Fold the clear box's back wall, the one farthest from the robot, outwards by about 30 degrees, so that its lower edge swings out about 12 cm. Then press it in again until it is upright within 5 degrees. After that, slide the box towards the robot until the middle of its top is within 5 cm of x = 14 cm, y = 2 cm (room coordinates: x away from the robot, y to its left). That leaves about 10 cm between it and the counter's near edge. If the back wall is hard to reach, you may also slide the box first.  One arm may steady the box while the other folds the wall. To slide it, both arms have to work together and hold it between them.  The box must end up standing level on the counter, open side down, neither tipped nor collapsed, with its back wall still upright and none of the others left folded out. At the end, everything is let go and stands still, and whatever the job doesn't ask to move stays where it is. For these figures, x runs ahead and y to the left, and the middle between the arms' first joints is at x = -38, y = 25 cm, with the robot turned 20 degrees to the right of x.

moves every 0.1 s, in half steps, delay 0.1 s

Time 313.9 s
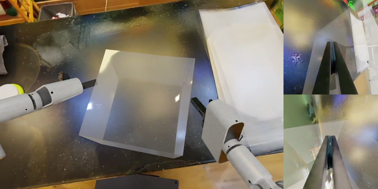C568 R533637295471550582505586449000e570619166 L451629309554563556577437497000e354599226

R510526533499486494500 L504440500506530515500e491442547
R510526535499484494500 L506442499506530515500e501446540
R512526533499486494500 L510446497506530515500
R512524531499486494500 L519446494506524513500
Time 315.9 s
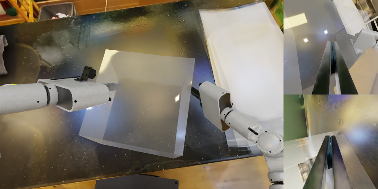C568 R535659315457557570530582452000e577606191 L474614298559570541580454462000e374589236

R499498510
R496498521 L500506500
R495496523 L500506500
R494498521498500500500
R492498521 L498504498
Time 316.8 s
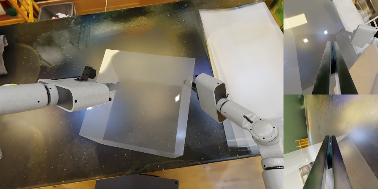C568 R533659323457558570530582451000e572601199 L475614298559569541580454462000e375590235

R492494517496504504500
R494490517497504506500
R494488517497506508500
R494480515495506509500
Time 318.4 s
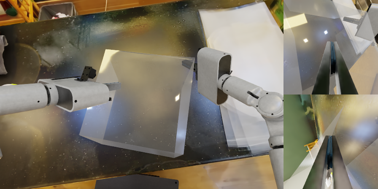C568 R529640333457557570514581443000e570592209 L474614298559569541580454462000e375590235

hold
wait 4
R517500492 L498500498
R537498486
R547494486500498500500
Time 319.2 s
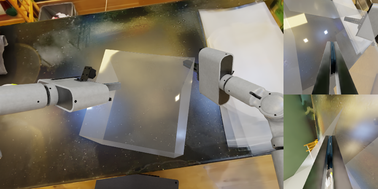C568 R531639332457557570515581443000e572592208 L474614298559570541580454462000e375590235

R549490490
R536478512
R520470532
R499466540
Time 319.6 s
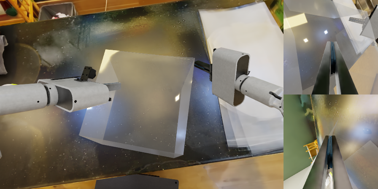C568 R540638331457558569516580442000e577592207 L474614298559570541580454462000e375590235

R487468540
R471484530
R460496519
R461508507
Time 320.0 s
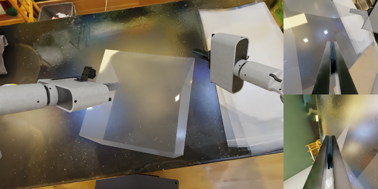C568 R537631339456557570515581443000e573583215 L474614298559570541580454462000e375590235

R468516500
R481526490
R488532485
R494536481
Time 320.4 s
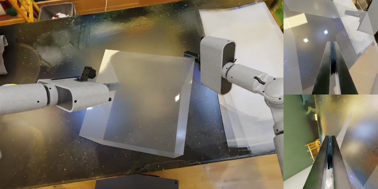C568 R531635339456557570515581443000e569584215 L474614298559570541580454462000e375590235

R493538479
R493538479
R495536478
R495530478
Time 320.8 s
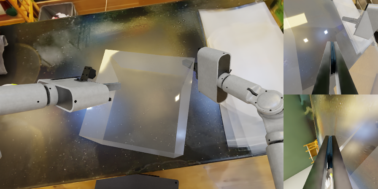C568 R530643335457557570515581443000e568590211 L474614298559570541580454462000e375590235

R495528478
R497518478
R497510476
R495504478
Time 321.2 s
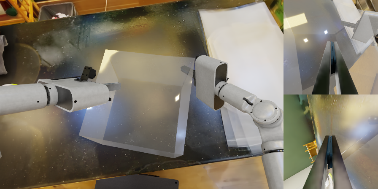C568 R529647331457557570514581443000e569594207 L474614298559570541580454462000e375590235

R496502482
R499502490
R500502496
R504502502 L498496500
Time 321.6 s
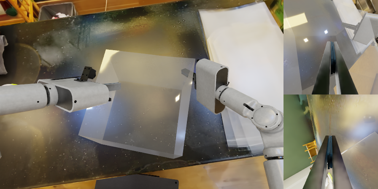C568 R529647328457557570515581443000e570597204 L474614298559570541580454462000e375590235

R510502503 L500490500
R527500503 L500474500
R540500499 L500460500
R528500501 L500472500
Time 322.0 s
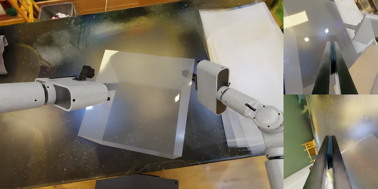C568 R530648328456557569516581443000e571597204 L473613298558571540581455463000e375589236

R508500501 L500492500
hold
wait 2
R517492494502500500540 L489488505496500502540
R535484488502500500540 L477474509495502507540
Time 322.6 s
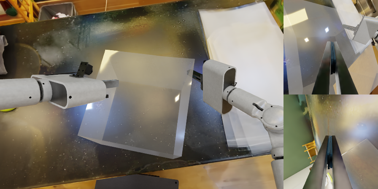C568 R535648328456557570515581443004e574597203 L473609298558571540581455463004e375586238

R548468464500500500540 L460454517493502511540
R552454444500500500540 L446444520489500513540
R544450426500500498540 L428446525491500513540
R535448417500500498540 L418456526491500513540
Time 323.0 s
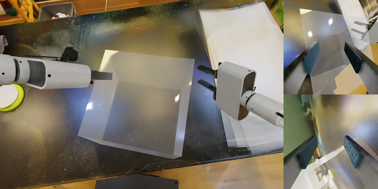C568 R543639319456556570514581444055e584601195 L464600301552578535584459464055e374575244

R529448418500498498533 L416468524491500511533
R527450422500498500519 L420470521493500511519
R521462441500500500506 L440478517495500509506
R515474458 L459484513496500504500
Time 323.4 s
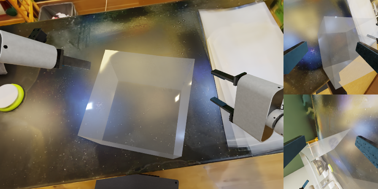C568 R549628303455556570514581444094e596604184 L448593306545584530587465466094e367566249

R510490479 L479492507
R503498494 L494498501
hold
hold
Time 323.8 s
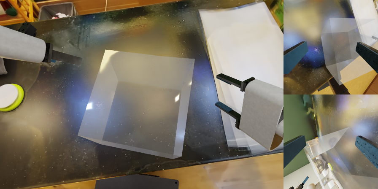C568 R550626299456556570515581444094e599604180 L444592307544585529588465467094e365563250

hold
hold
hold
hold
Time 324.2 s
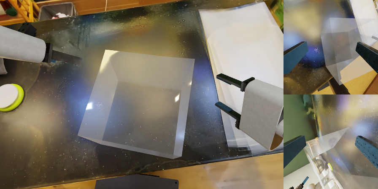C568 R550626299456556570515581444094e599604180 L444592307544585529588466467094e365563250

hold
hold
hold
hold
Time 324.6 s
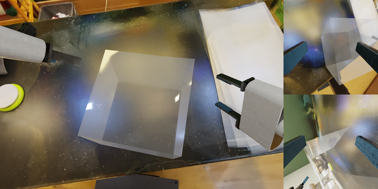C568 R550626299456556570515581444094e599604180 L443592307544585529588466467094e365563250

hold
hold
hold
hold
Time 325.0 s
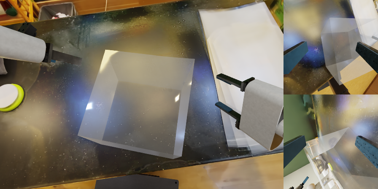C568 R550626299456556570515581444094e599604180 L443592307544585529588466467094e365563250

done
